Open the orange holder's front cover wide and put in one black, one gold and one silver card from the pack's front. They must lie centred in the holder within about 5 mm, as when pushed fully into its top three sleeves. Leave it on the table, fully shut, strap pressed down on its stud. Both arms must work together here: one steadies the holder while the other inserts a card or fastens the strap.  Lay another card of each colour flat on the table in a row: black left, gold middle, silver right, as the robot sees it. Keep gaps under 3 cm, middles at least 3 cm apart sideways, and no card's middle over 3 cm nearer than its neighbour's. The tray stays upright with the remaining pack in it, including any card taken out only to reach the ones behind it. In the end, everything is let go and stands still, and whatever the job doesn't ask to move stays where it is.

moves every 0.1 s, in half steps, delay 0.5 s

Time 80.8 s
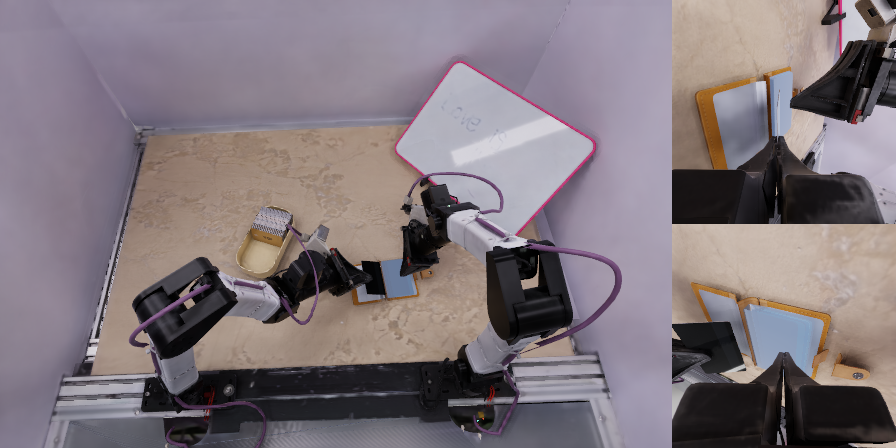C562 R539730339459591504591540512000 L519724334574544550548412506001

R514508502 L498504498
R514508502 L498504498
R514508502 L498504498
R514508502 L497504496
R514508502 L500502498
R514508500 L498504498
R514510500 L500502498
R514510500 L500502498
R514508500
R514508500 L506502501501500504500
R514508502 L512502502
R514508502 L513502504
R514508502 L515504508
R514510500 L514506512
R514508500 L512508512
R514508500 L510506511
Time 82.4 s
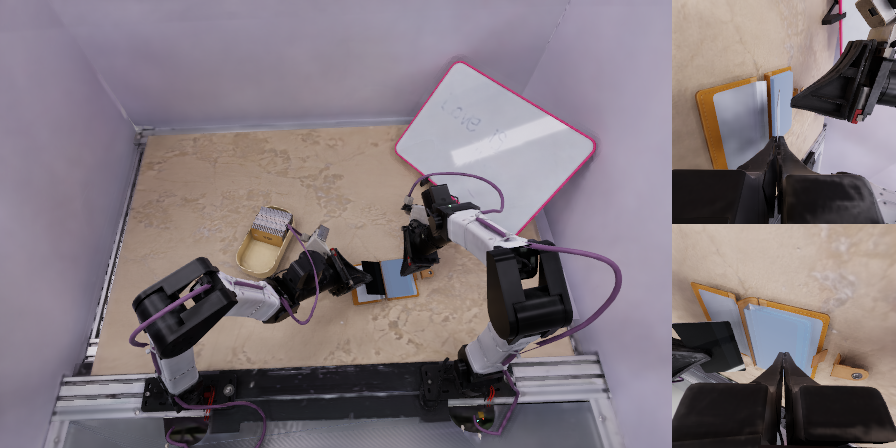C562 R539730339459591504591540513000 L519724334574544550548412507001

R514508500 L510498513
R514508500 L512492514506498497500
R514508500 L512486514507498495500
R514508500 L512484514507500495500
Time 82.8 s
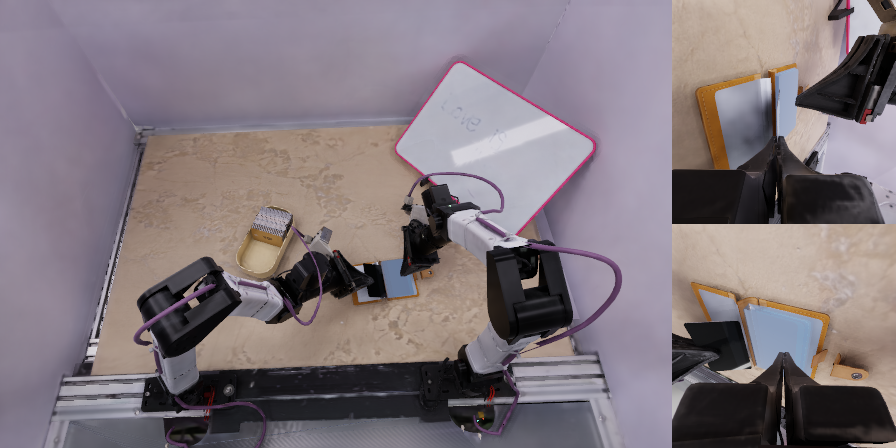C562 R539730339459591504591541513000 L520726333574547549550414507001

R514508500 L512484514508500497500
R514508500 L510484513506500497500
R514508500 L510484513506500497500
R514508500 L508486511506500497500
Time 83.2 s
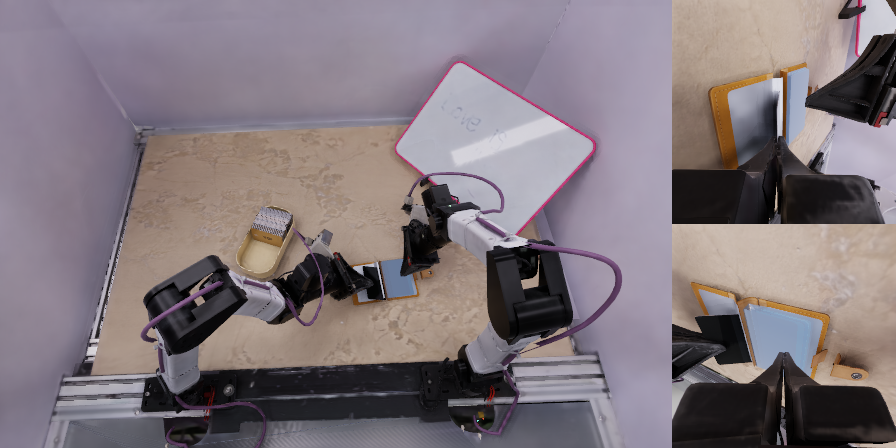C562 R539730339459591504591541513000 L519729333573548548551414508001

R514508500 L505492507
R514508500 L503496506
R514508500 L503496506
R514508500 L503496506
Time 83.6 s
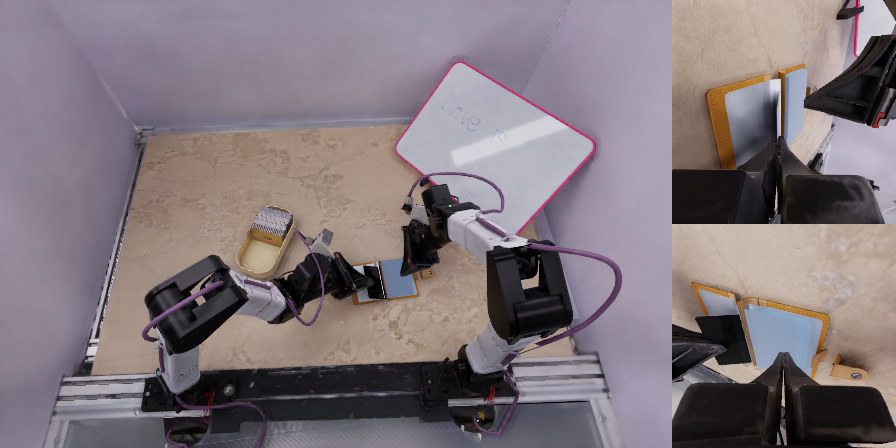C562 R539730339459591504591541513000 L520728333573547549550414508001

R512510500 L501496504
R512508500 L501496504
R512508500 L501496504
R512508500 L501496504
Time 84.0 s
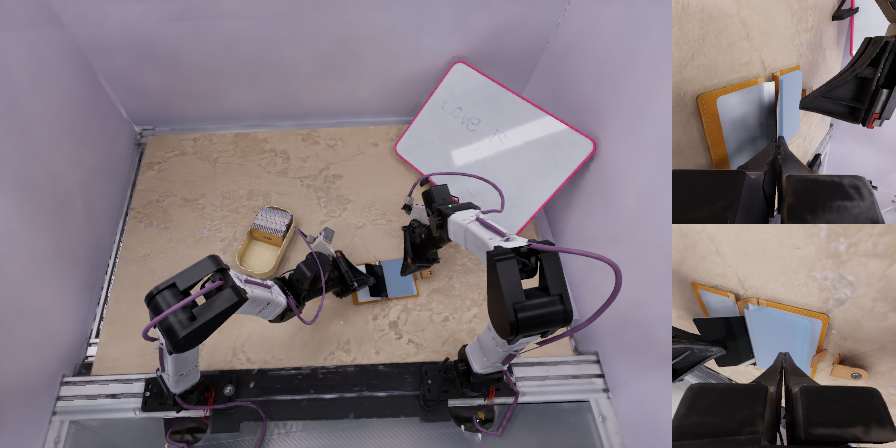C562 R539730339459591504591541513000 L521728334574547549550414506001

R512508500 L501496504
R512508500 L501496504
R512508500 L501496504
R512508500 L500496502
R512508500 L500496502
R512508500 L500496502
R512508500 L500498502
R512508500 L500496502
R512508500 L500496502
R512508500
R512508500
R512508500
R512508500 L504494499
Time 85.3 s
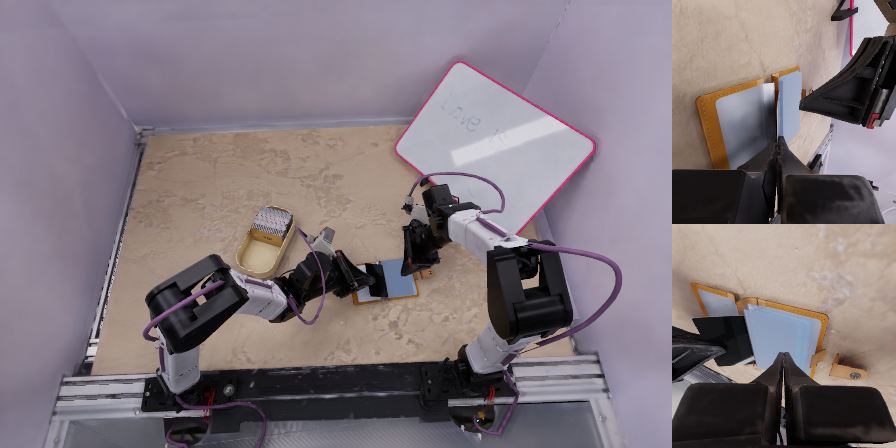C562 R539730339459591504591540513000 L521728334574546549550414506001

R512508500 L508492499
R512508500 L508494499
R512508500 L508498499
R512508500 L506498499
R512508500 L506498499
R512508500 L506496499
R512508500 L506498497
R512508500 L506498499
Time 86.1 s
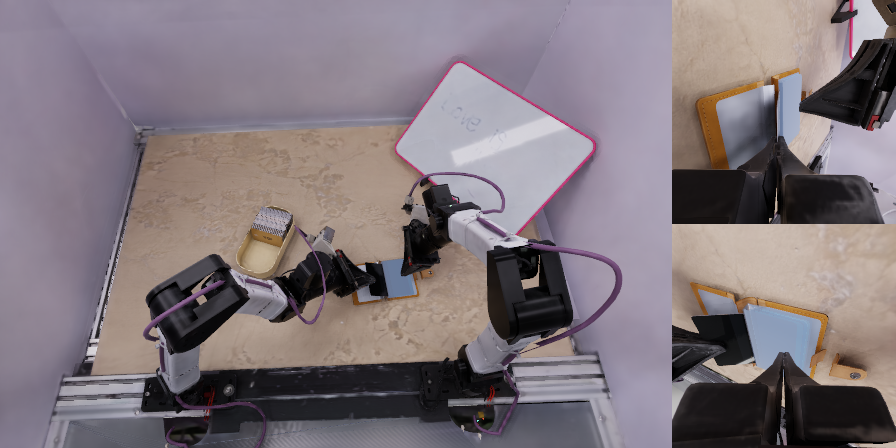C562 R539730339459591504591541513000 L521728334573546550550414506001

R512508500 L506496497
R512508500499498494500 L506496497
R512508500499498494500 L504496497
R510508500 L504496497
R510508500 L504496497
R512508500499498494500 L504496497
R512508500499498494500 L504496497
R512508500499498494500 L504496497
R510508500499498494500 L502498498
R510508500499498494500 L502498500
R512508500499498494500
R510508500499498494500 L502500500500500500514
R510508500499498494500 L502504500500500500506
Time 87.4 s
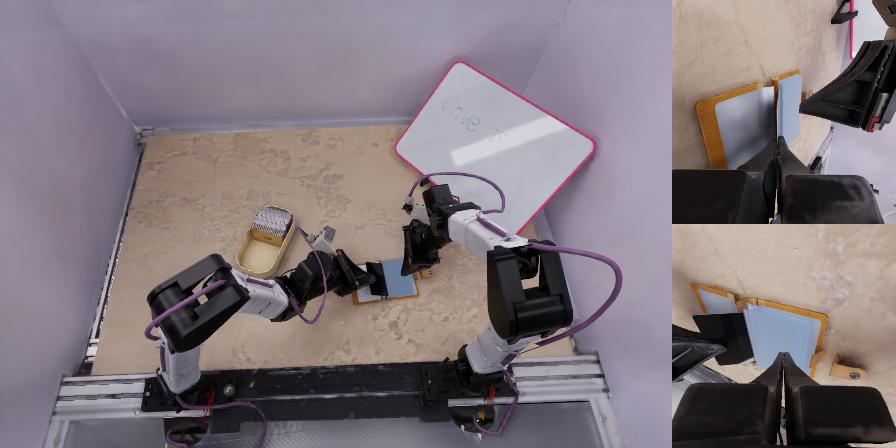C562 R540730339459591504591541513000 L521728335573546550550414506001

R512508500499498494500 L498512498
R510508500499498494500 L487532494497498505500
R510508500499498494500 L483540493495498507500
R510508500499498494500 L483544493495498507500
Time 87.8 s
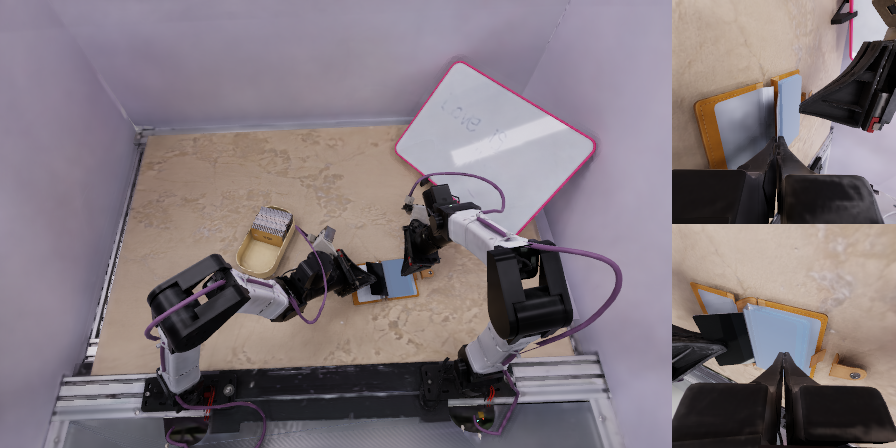C562 R540730339459591504591541513000 L522727335573546550550414506003

R510508500 L480546491495500507500
R508508499499498494500 L480550491495500509507
R508508499 L486550490493500509500
R508508499 L493548493494498511500
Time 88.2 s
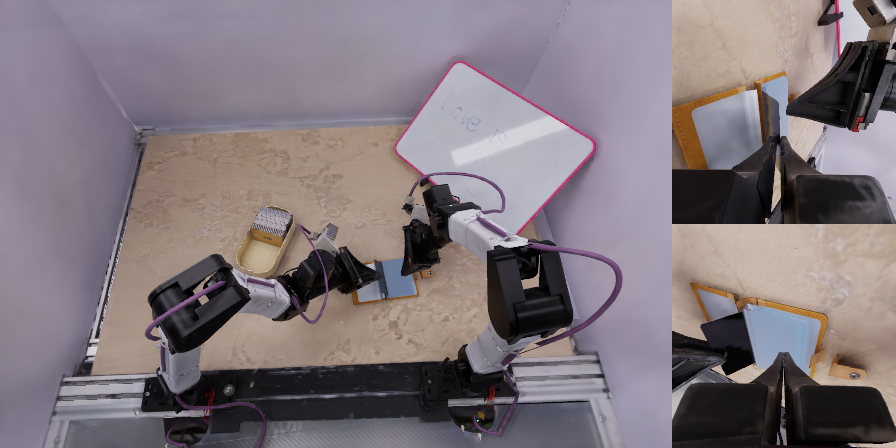C562 R540730339459591504591541513000 L524725336575542551547412504006

R508508499 L499548492494498511500
R508508499 L503548493492500511500
R508508499 L503548493492500511500
R506508499 L509548493492500513500
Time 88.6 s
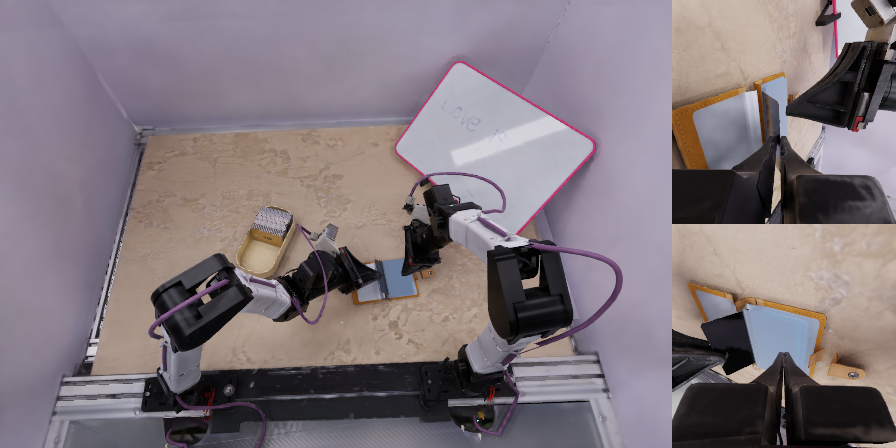C562 R540730339459591505591540512000 L524725336576541551546411503006

R506510497499496494500 L511550492492500513500
R504508497 L507550491492500515500
R504508499 L508552489492500515500
R502508498 L510554488492500515500
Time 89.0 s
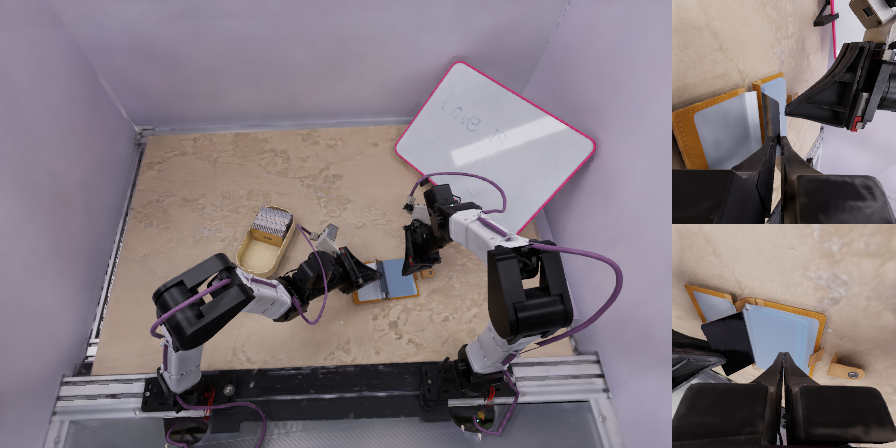C562 R540730340459591505591540512000 L525725336576540551545411503007

R502508498 L510554488492500515500
R500510498 L508554487492500515500
R497510496 L504556485492502515500
R497510496 L499556484492502515506
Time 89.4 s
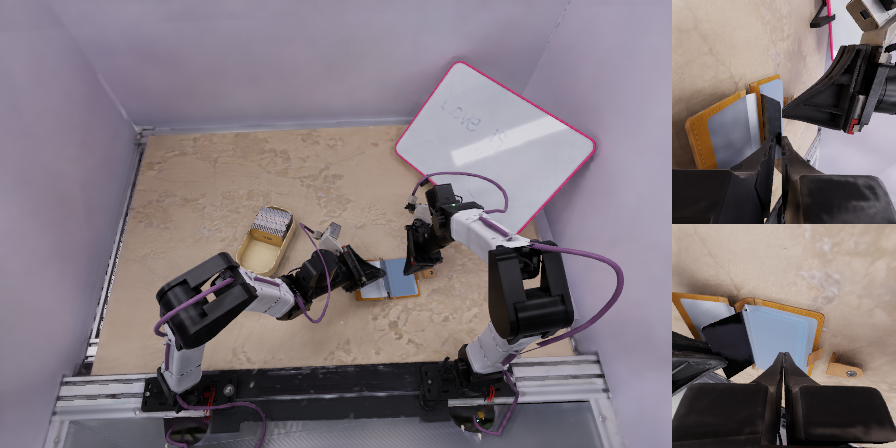C562 R541730340460591505591540511000 L526724337576539552544410503008

R495508497 L499556484492502515500
R495508497 L499556484492502515500
R495508497 L499556484492502515500
R495510497 L499556484492502515500
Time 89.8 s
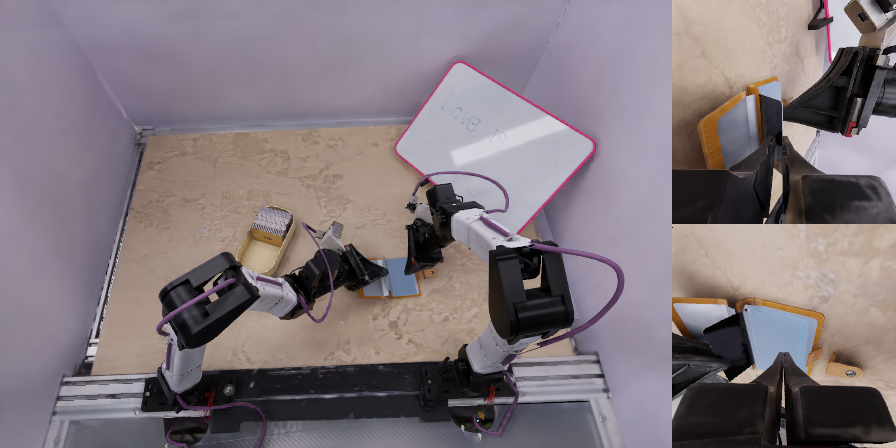C562 R542730340461592505592538511000 L528724338576538552543410503009

R495508497 L499556484492502515500
R495508497 L493552483492502515500
R495508497 L487548482492502515500
R495508497 L481544483492502515500
R495510497 L475540482492502515500
R495508497 L469540481492502515500
R495508497 L460540480493502517500
R495508497 L452540479493502517500
R495508497 L446540478493502517500
R497510496 L450538480493502517500
R497510496 L457536483492502515500
R497510496 L457530485494502515506
R497510496 L449526486494502515500
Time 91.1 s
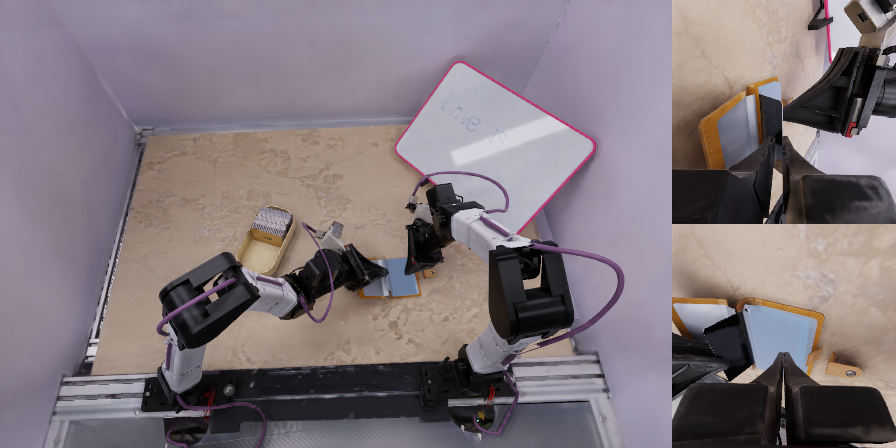C562 R542730340461592505592538511000 L528724337576538552543410503009

R497510496 L443520485494502515500
R497510496 L441516487494502513506
R497510496 L446512488494502513500
R497510496 L452512491494502513500
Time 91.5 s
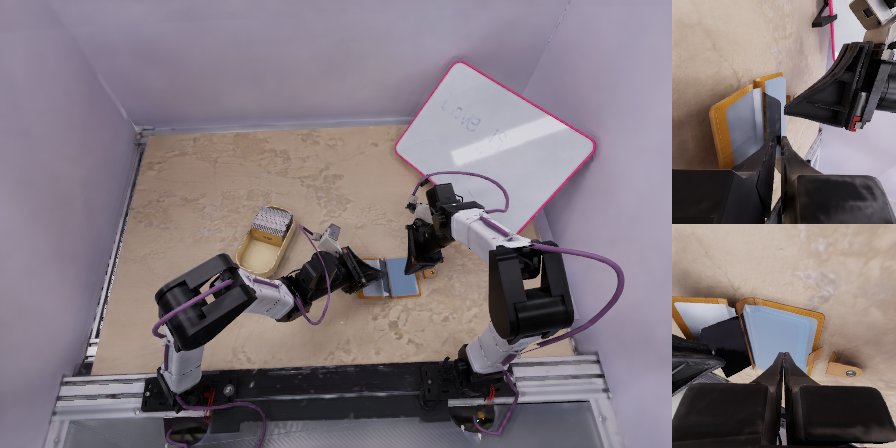C562 R542730340461592505592538511000 L526724336576540552544410504006

R497508496 L458508492494502515506
R497510496 L458510490494502515500
R497510496 L458524490493502517506
R497510496 L460534490493500517500
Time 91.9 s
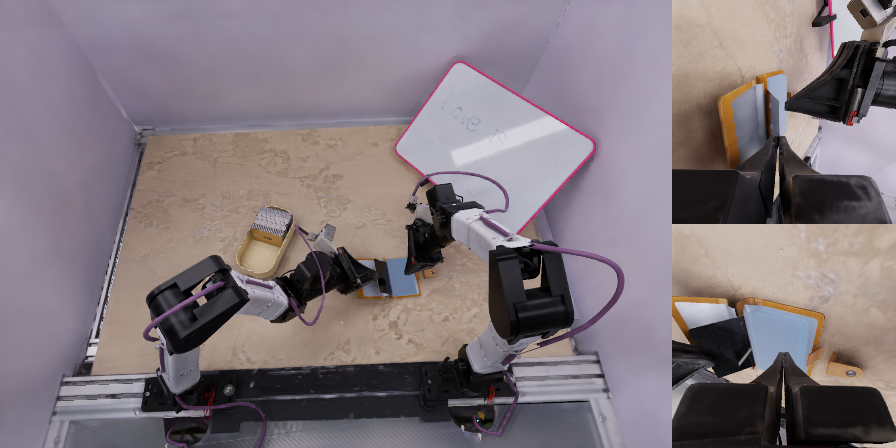C562 R542730340461592505592539511000 L523723335576540552544410504004

R497510496 L460542492491500520500
R497510496 L462544490491500520500
R497510496 L462542492493500517500
R497510496 L463538494495500517500
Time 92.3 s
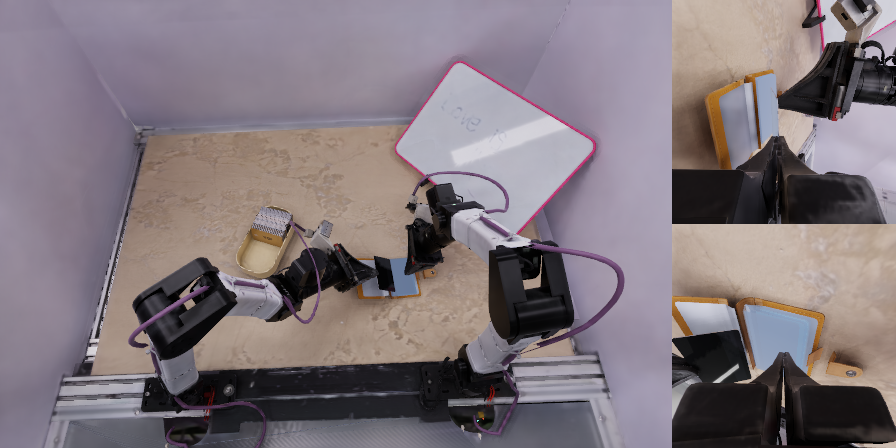C562 R542730340461592505592539511000 L522718335577538552543410503002

R497510496 L467534493494500515500
R497510496 L476528492494500511500
R497510496 L489516492497502507500
R497510496 L495508495
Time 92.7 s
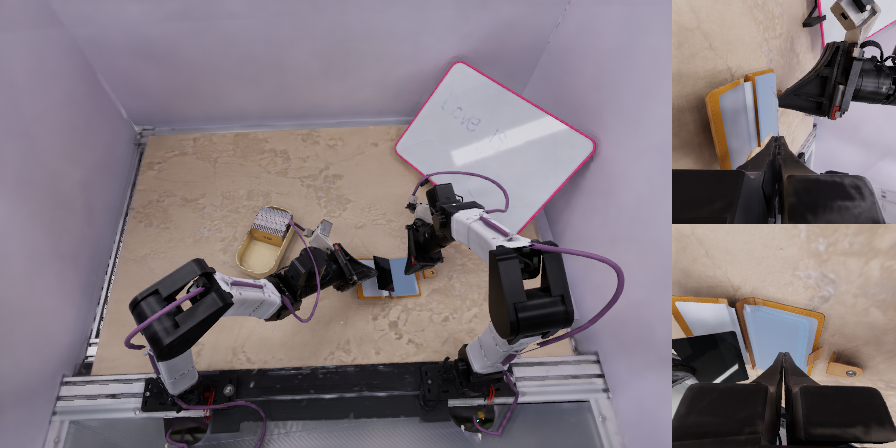C562 R542730340461592505592539511000 L521718335576539551544410504001

R497510496
R497510496
R497510496
R497510496 L504500501
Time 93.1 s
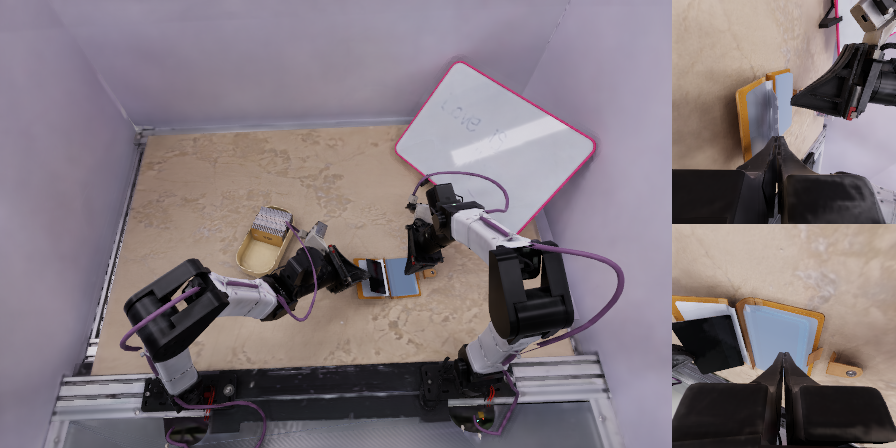C562 R542730340461592505592539511000 L517722335574545551549413506001

R497510496 L506502501
R497510496 L506502501500498498514
R497510496 L507504503500498498508
R497510496 L509506503500498498505
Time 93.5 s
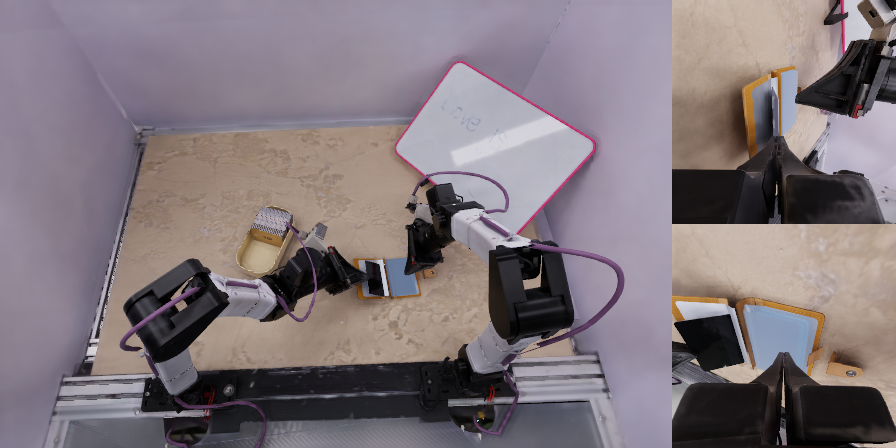C562 R542730340461592505592539511000 L517723334574546550550414505001

R497510496 L511508502
R497510496 L513508504
R497510496 L515510504
R497510496 L517512505
R497510496 L517514507
R497510496 L517514507
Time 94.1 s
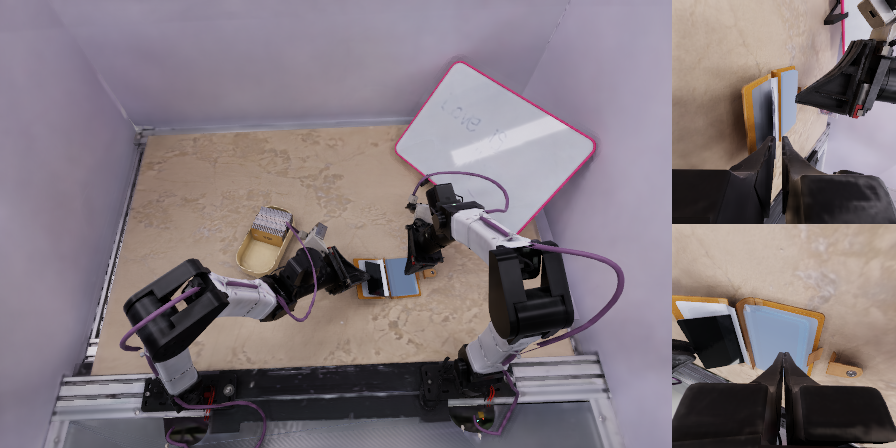C562 R542730340461592505592539511000 L517723334574546550550414505008

R497510496 L517510507
R497510496 L517504507
R497510496 L519502507
R497510496 L519502507
R497510496 L519502507
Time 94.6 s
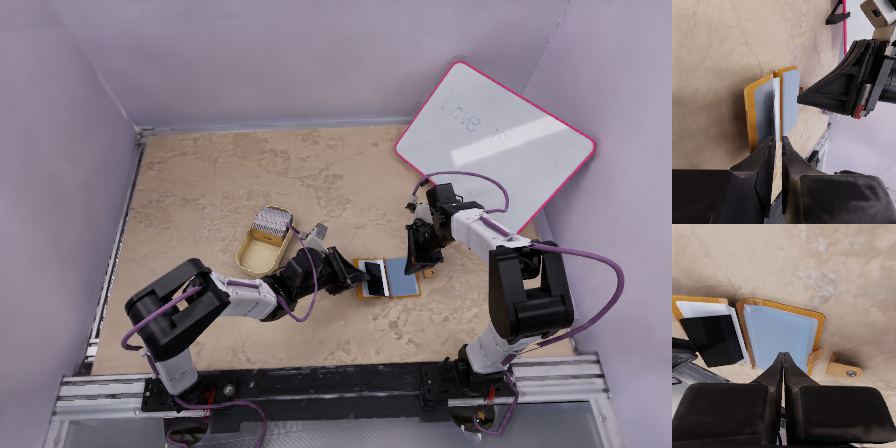C562 R542730340461592505592539511000 L517724334573547549551414506008

R497510496 L517500505
R497510496 L513496504
R497510496 L507492503
R497510496 L503496504
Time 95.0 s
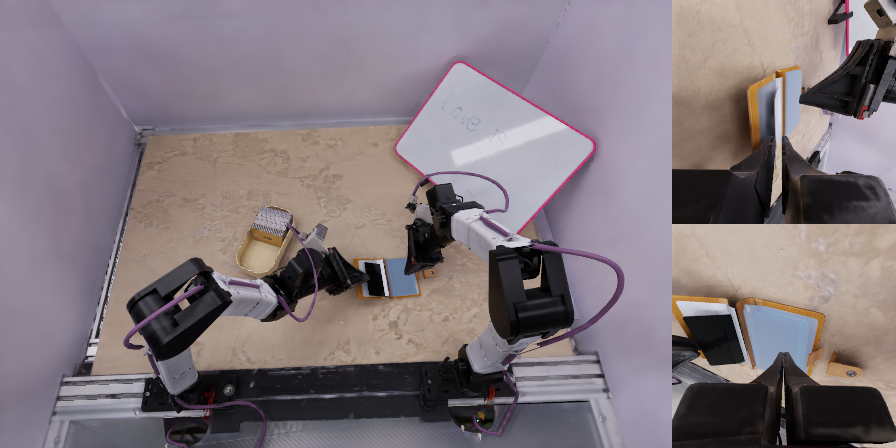C562 R542730340461592505592539511000 L517724334573547549551414506008

R497510496
R497510496
R497510496
R497510496
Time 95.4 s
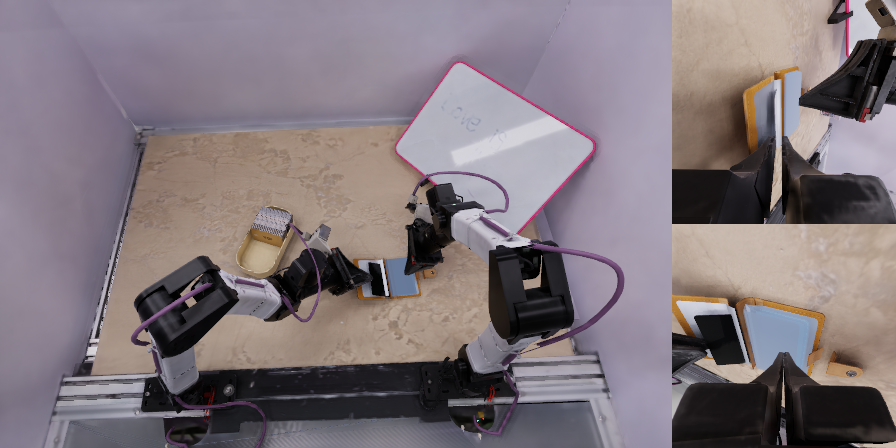C562 R542730340461592505592539511000 L519725334574546549550414506008

R497510496
R497510496 L506498501494506511495
R497510496 L512494502489510522495
R497510496 L517492503485514531500
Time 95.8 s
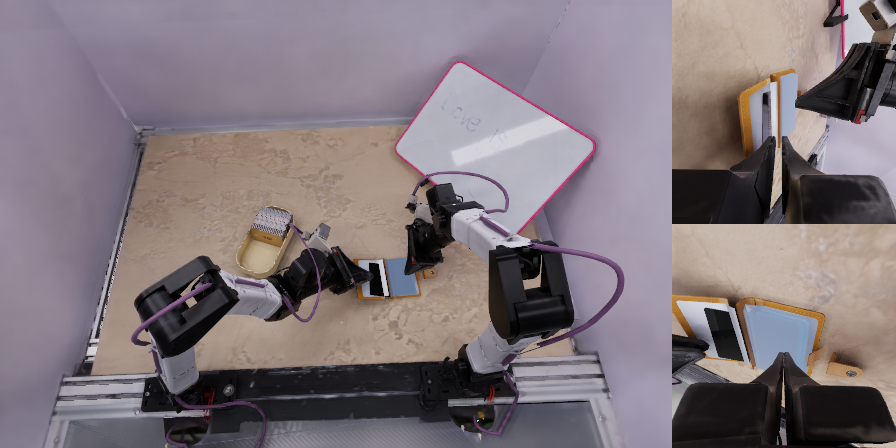C562 R542730340461592505592539511000 L519724335574545550549413506008

R497510496 L512498496482518539500
R497510496 L499516484479520546500
R497510496 L490530477475522548500
R497510496 L485546470474522551500
R497510496 L483560466470524551500
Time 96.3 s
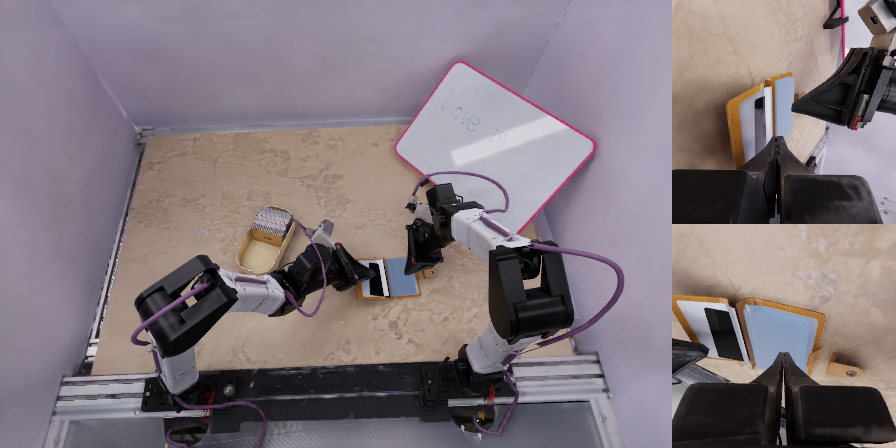C562 R542730340461592505592539511000 L522723337573548550551414507000

R497510496 L476570463474520543500
R497510496 L474568462479516532500
R497510496 L472560462485512523500
R497510496 L479550471490510514500
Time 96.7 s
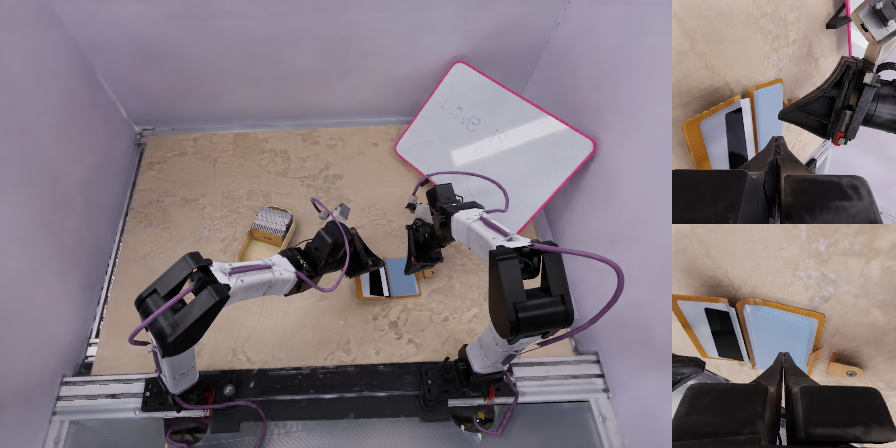C562 R542730340461592505592539511000 L526718341568559543563423508000

R497510496 L480548477493508509500
R497510496 L478552477493508507500
R497510496 L474554478495508507500
R497510496 L473554480495508507500
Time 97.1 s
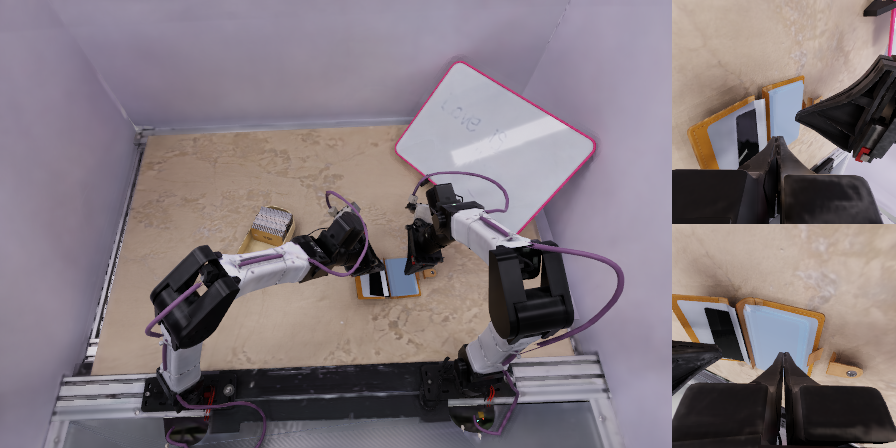C562 R542730340461592505592539511000 L526724340560573534574434511000

R497510496 L473544482495508505500
R499510496 L473540484495506505500
R499510496 L473534484495506505500
R499510496 L473534484495506507500
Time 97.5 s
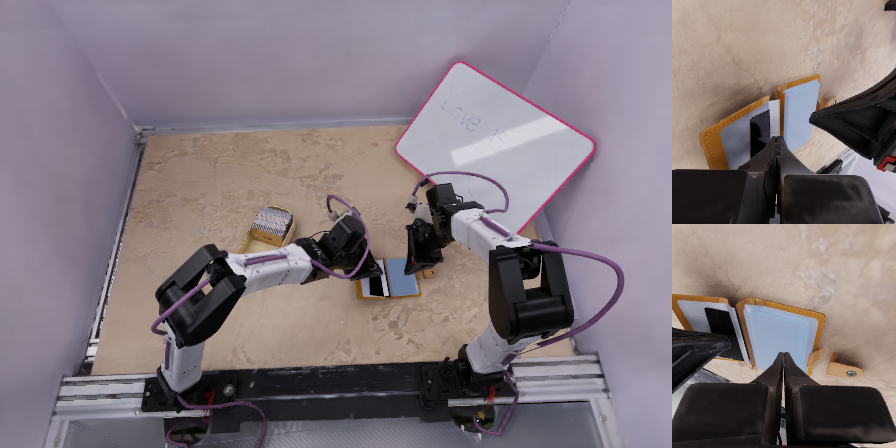C562 R542730340461592505592539511000 L525729339558575533576436511000

R499510496 L465532481493506509500
R499508496 L456532481493506509500
R499508496 L448532478491506509500
R501508496 L442530479491506509500
